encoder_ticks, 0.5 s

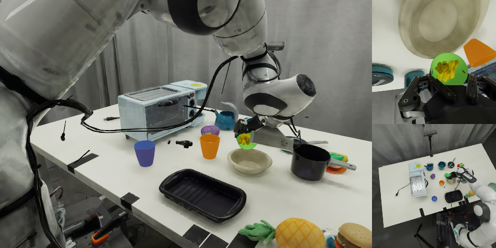R joints -18 44 22 -96 46 140 -88, 718 121 88, 21 66 -73, -79 55 27, 72. Camera 33 -383 466, 58 73 -37, 78 -62 -1
1841,2554,2296,961,2567,3643,1045,72

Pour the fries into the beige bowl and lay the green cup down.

1638,2632,2463,906,2788,3625,692,32
